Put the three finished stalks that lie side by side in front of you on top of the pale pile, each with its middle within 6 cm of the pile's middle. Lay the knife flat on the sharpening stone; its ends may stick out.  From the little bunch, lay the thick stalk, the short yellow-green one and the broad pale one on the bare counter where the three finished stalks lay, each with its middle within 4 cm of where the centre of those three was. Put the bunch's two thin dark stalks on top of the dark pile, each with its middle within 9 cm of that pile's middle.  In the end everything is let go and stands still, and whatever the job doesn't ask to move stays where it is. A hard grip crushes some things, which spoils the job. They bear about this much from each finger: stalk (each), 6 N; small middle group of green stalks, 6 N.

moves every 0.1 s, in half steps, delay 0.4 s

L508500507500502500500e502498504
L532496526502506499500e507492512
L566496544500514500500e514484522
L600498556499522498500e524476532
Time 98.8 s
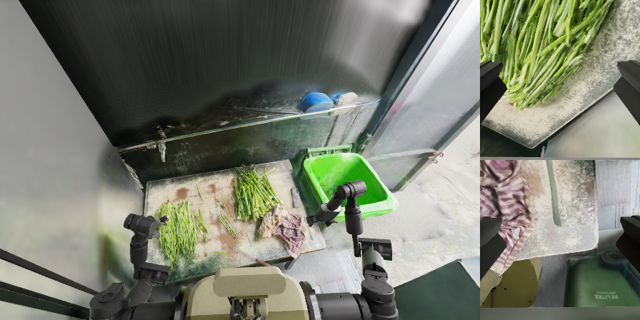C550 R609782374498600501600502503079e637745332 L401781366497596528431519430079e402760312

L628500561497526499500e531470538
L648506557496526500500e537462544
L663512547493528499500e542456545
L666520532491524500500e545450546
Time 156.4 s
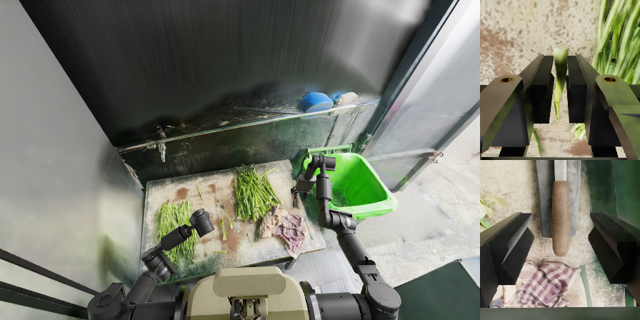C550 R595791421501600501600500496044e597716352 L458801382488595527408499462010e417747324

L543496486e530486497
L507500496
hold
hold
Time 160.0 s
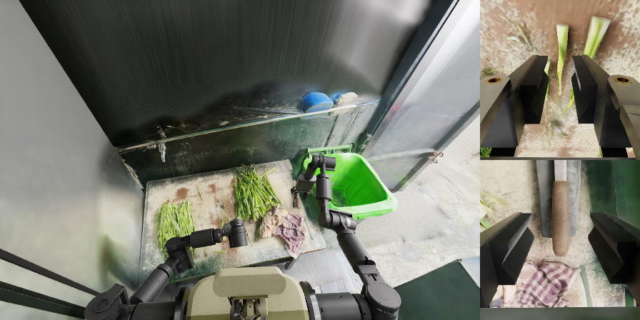C550 R595791421501600501600500496044e597716352 L493796372489595529406500465019e438734330

hold
hold
hold
hold
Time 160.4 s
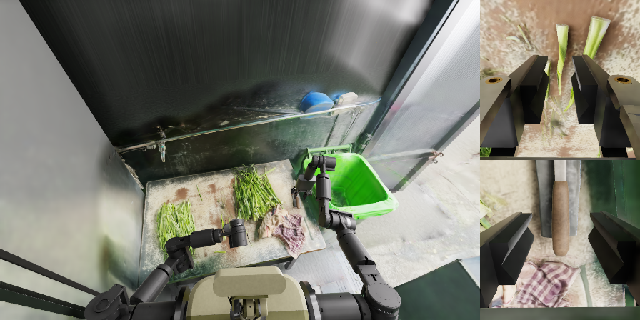C550 R595791421501600501600500496044e597716352 L493796372489595529406500465019e438734330

hold
hold
hold
hold
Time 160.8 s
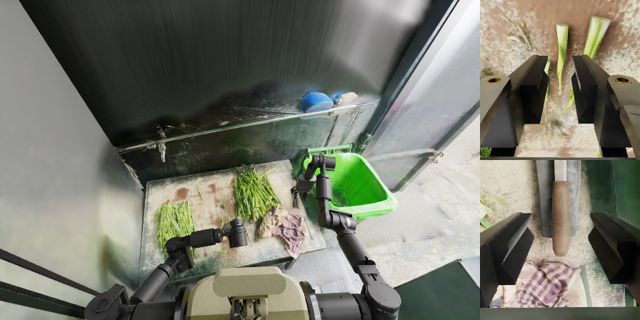C550 R595791421501600501600500496044e597716352 L493796372489595529406500465019e438734330

done
